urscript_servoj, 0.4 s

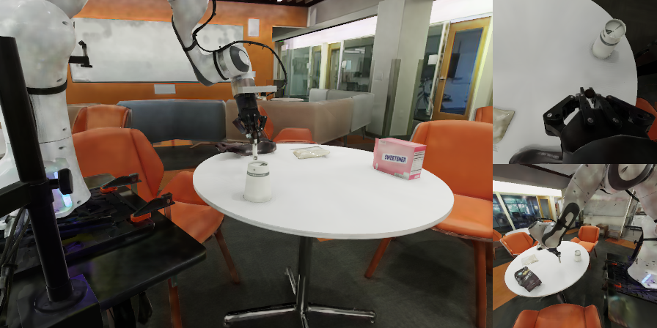R joints 15 40 -6 -97 -24 124 -50, 632 29 130, -9 -41 -91, -96 26 -2, 18. Camera -80 -704 366, 64 70 -30, 74 -67 0
servoj([0.2553, 0.6918, -0.0970, -1.6988, -0.4117, 2.1726, -0.8718])
rq_move(204)

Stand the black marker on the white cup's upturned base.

servoj([0.2153, 0.3893, -0.1215, -1.9294, -0.4305, 2.1168, -0.9712])
rq_move(255)
